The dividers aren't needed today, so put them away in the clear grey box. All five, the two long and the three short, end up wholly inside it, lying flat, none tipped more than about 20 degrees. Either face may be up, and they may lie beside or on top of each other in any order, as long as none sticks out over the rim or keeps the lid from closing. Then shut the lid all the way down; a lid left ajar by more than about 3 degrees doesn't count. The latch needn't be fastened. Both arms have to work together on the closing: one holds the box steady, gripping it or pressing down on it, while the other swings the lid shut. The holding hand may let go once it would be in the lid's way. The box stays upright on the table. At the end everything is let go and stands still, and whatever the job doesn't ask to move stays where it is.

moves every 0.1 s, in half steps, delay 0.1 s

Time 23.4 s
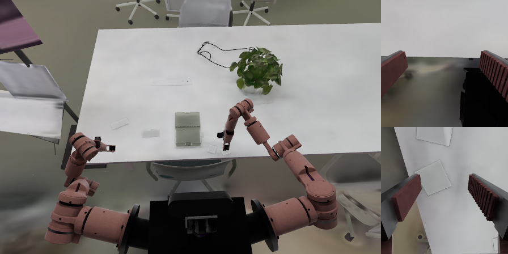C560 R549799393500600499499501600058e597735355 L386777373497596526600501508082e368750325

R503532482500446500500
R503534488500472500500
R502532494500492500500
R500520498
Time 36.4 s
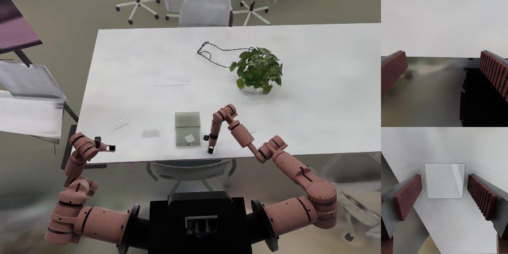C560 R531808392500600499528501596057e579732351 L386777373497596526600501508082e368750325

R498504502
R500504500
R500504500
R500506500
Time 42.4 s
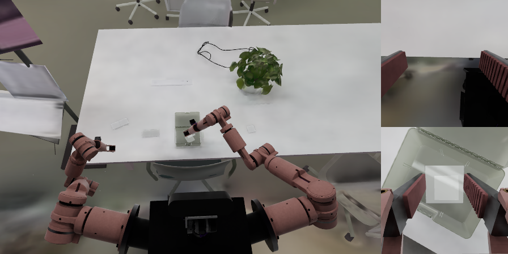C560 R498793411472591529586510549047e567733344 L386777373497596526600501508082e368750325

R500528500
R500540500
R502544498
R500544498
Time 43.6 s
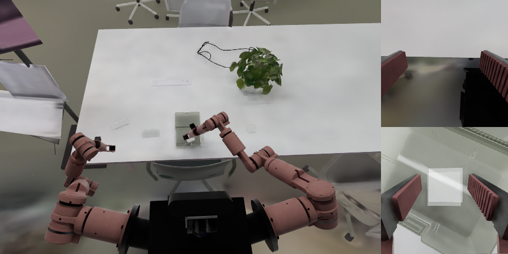C560 R498805411472591529587511549057e568736342 L386777373497596527600501508082e368750325

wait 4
R500486500
R500474500
R504456502
R508440502
R528454507500504500500
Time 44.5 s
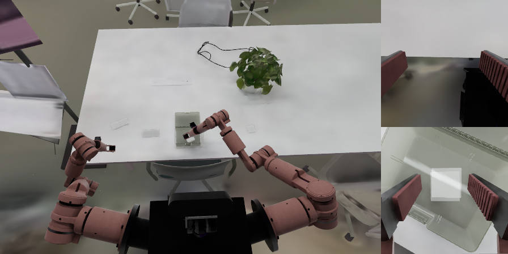C560 R499798411472592529586511549057e568735343 L386777373497596527600501508082e368750325

R549474513498506498500
R581490518496510496500
R605498521496512496500
R619504524494514496500
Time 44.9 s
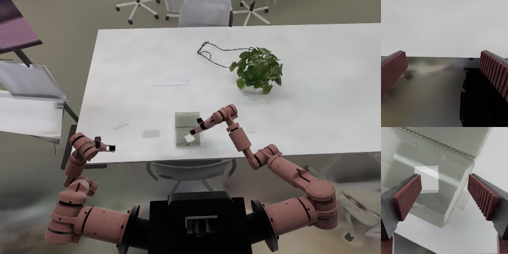C560 R512793413476593529589509544057e574736346 L386777373497596527600501508082e368750325

R623504526494514494500
R623504526496514494495
R623508524496516494495
R625512524496516494495
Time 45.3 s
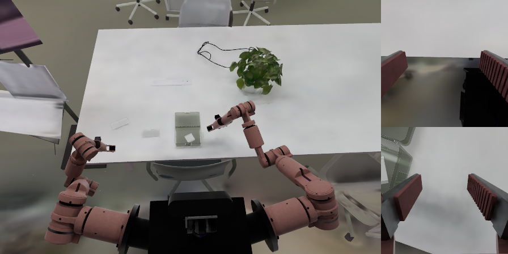C560 R537794418483595527594507534055e587741349 L386777373497596527600501508082e368750325

R623512524496514496500
R623512524496514496500
R625512524496516494500
R623512522496516494500
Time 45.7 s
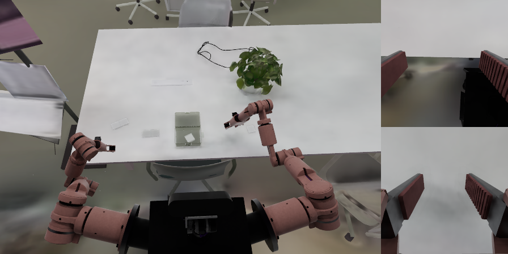C560 R563796424489596526597505524052e601743351 L386777373497596527600501508082e368750325

R623512522496514494500
R607512520496512494495
R589508517498512496495
R560506511498508498500
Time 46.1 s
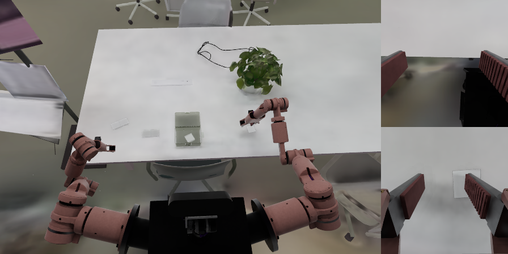C560 R587798428496597524599501514049e611743352 L386777373497596527600501508082e368750325

R536506506
R516504503
R506502500
hold
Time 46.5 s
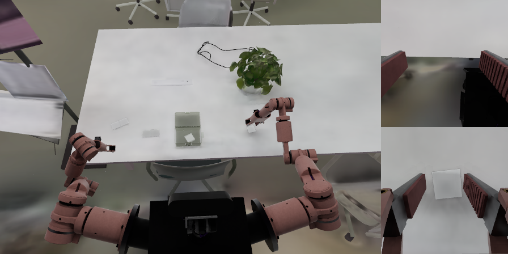C560 R593799429497597523599501512047e614742353 L386777373497596527600501508082e368750325

hold
hold
R502506500500502498465
R504512502500502498465
R504524500500500500477
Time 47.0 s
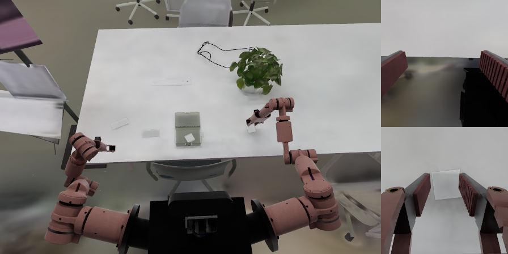C560 R594800430497597524599500511027e615742352 L386777373497596527600501508082e368750325

R506532498500500500495
R504526498
R500518500
R498510500
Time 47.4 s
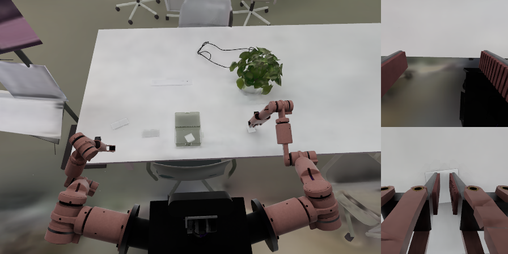C560 R595805430497597524599500510012e615744351 L386777373497596527600501508082e368750325

hold
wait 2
R502502500
R500504500
R500504500
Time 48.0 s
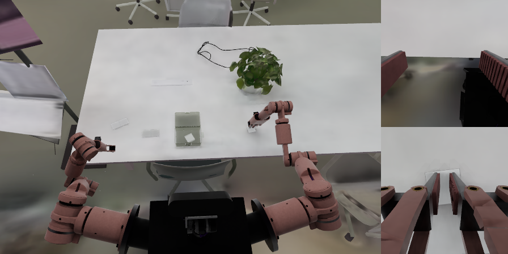C560 R595806430497597524599500510012e615744351 L386777373497596527600501508082e368750325

R500504500
R500506500
R500506500
R500506500
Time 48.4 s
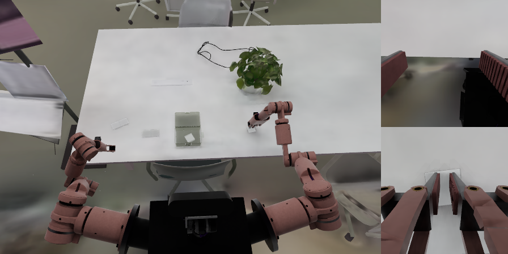C560 R595807430497597524599501510012e615745351 L386777373497596527600501508082e368750325

R500504500
R500500500
hold
R500498500
R500496500
hold
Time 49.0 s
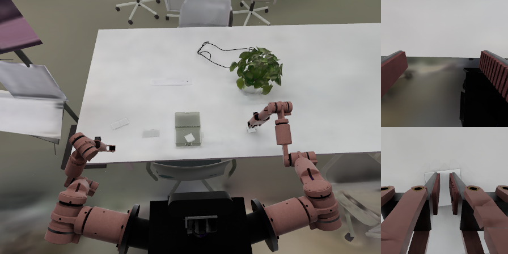C560 R595807430497597524599501510012e615745351 L386777373497596527600501508082e368750325

hold
hold
R502504492
R503506486
R503506472
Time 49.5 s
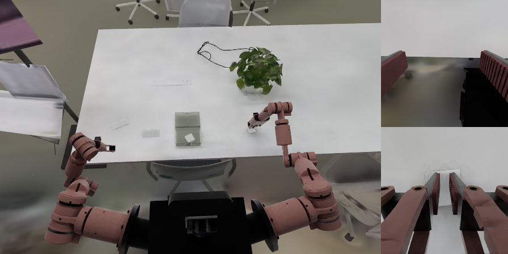C560 R595807429497597524599500511012e615746350 L386777373497596527600501508082e368750325

R504502460
R506502456
R506504456
R504504466
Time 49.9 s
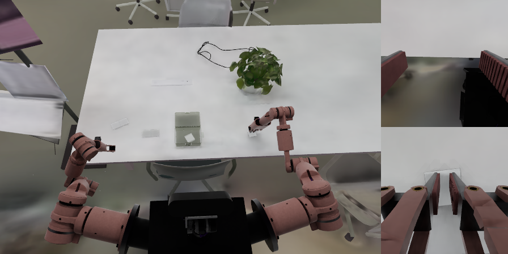C560 R595807421497597525599500511012e618750345 L386777373497596527600501508082e368750325

R503502480
R503492490
R502482496
R500484500494498500509
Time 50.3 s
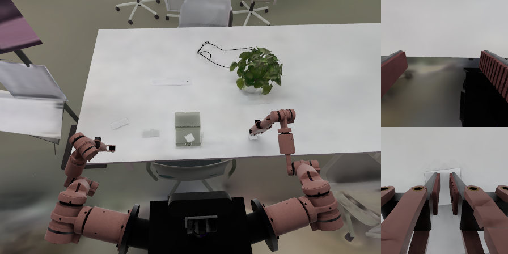C560 R596807417497597523599500511012e620752343 L386777373497596527600501508082e368750325

R500488500490496499509
R500496500482492497523
R500504500476488495519
R498508502478490497525
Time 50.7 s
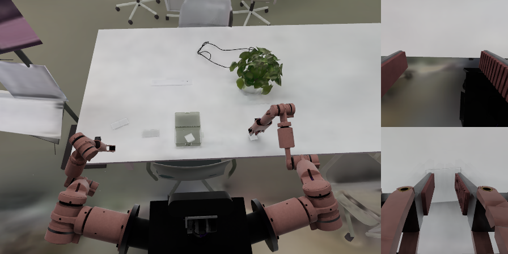C560 R596806416498599513599500516031e618746349 L386777373497596527600501508082e368750325

R498510502480492497516
R498508500486494499514
R496504500492496500507
R500504500
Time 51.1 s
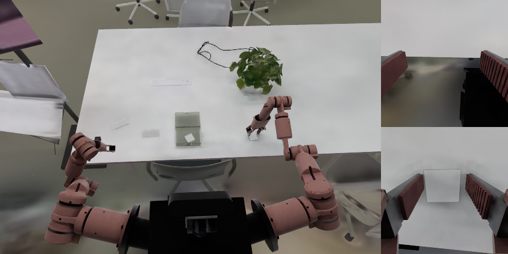C560 R596808416499600500598501521054e614738356 L386777373497596527600501508082e368750325

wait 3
R500500500
R498502498
R498502496
R498502494
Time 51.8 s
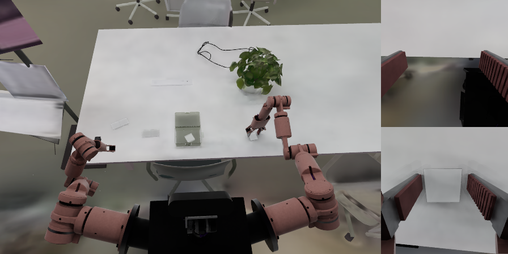C560 R596808416500600499598501521056e613737356 L386777373497596527600501508082e368750325

R500504494
R500504496
R498502496
R498502496
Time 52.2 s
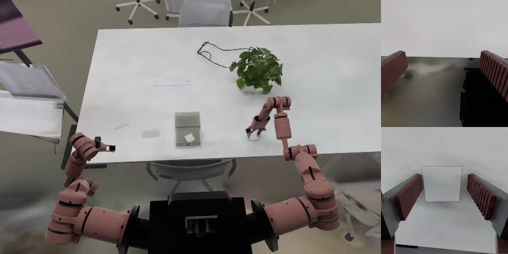C560 R596809415500600499598500522056e613738356 L386777373497596527600501508082e368750325

R500504498
R500504500
R500504500
R500506500
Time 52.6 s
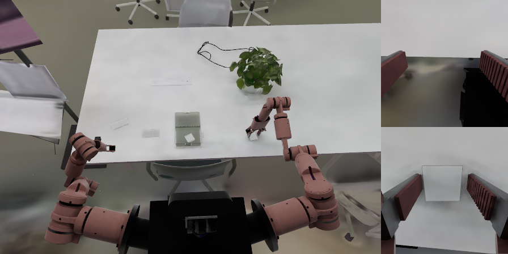C560 R596809415500600499598500522056e613738355 L386777373497596527600501508082e368750325

R500506500
R500504500
R498504498
R500500500
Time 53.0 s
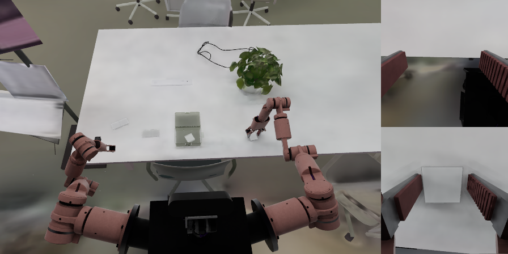C560 R596810415500600500598500522056e613739355 L386777373497596527600501508082e368750325

R500500500
R500500498
R500496498
R500496500
hold
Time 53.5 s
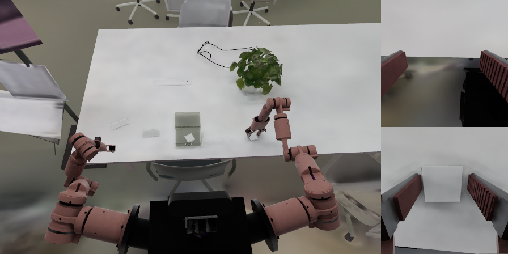C560 R596810415500600499598500522057e613739355 L386777373497596527600501508082e368750325

hold
hold
R500500500500500500495
R500500500500500500495
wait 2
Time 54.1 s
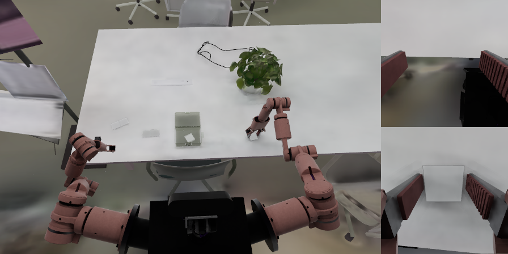C560 R596810415500600499598500522053e613739355 L386777373497596527600501508082e368750325

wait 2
R500500500500500500493
R500498500500500500493
R500498500500500500493
hold
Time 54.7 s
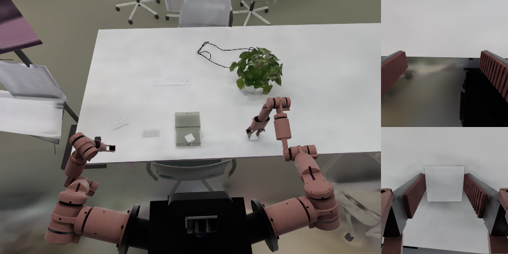C560 R596809415500600499598500522047e614739355 L386777373497596527600501508082e368750325

hold
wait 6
R500500500506500502500
R500500500512500503500
R502502496522500503500
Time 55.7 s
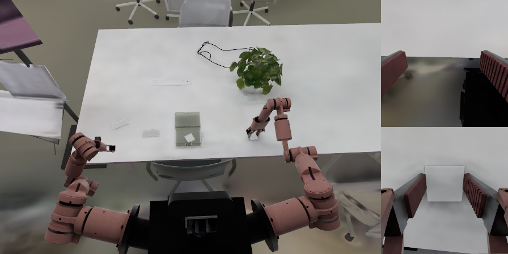C560 R596809415499600503598500522046e615741353 L386777373497596527600501508082e368750325

R502500496532500506500
R504502494536500508500
R504502494536500508500
R504502494534500508500
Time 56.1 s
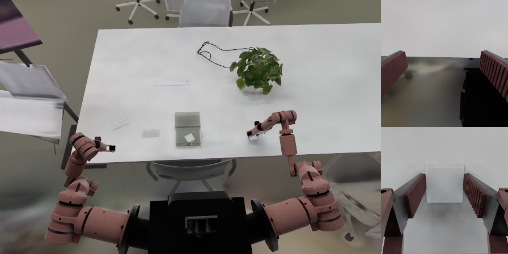C560 R595808415494596527598500522046e623754339 L386777373497596527600501508082e368750325

R504502492532500508500
R504504492524500505500
R502504492516500503500
R502502496506500500500
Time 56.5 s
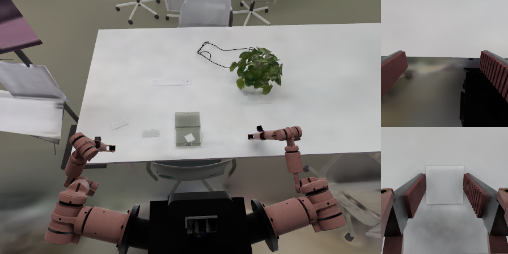C560 R596808415489588547597500523046e630762324 L386777373497596527600501508082e368750325

hold
hold
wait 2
R498490500500500500495 L508502506500506500500
R496478500500500500507 L515504513498512500500
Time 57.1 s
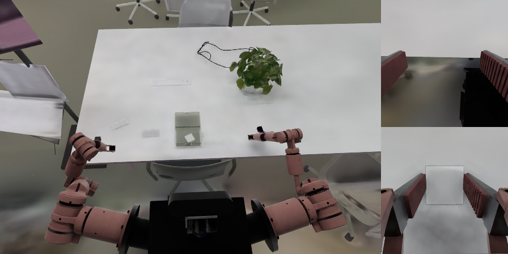C560 R596808415489587548597501522046e630763323 L387777373497596527600501507082e368750325

R474476499500498500500 L531510526496526498500e472478507
R454478500498496502500 L544516538496540496500e465472510
R424478498496492502500 L552522547496550496495
R402474499496490502500 L565524555498556496495
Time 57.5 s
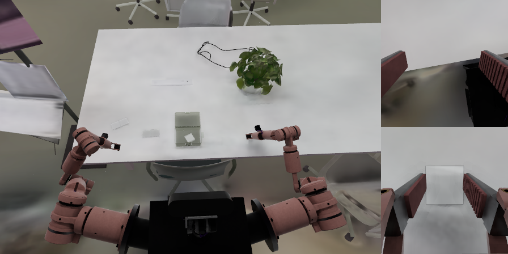C560 R589804414488588546597501524046e626762327 L395780380506597524598499482082e364746327

R390472498496490504500 L567522558500556494495
R388472498496490504500 L567522558502556492495
R386474498496488504500 L567522560504556492495
R384474496496488504500 L567524558506556492495
